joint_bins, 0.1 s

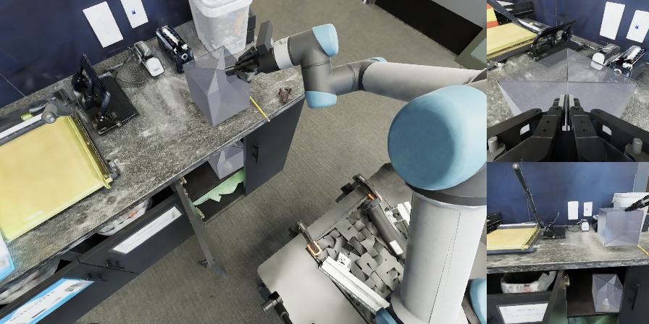R joints -198 -51 89 -166 -39 -44, 814 84 574, 61 62 -49, 72 -70 1, 3. Camera 298 384 1147, 37 -25 -89, -56 -83 0

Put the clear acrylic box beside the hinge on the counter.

128 128 128 128 128 128 0
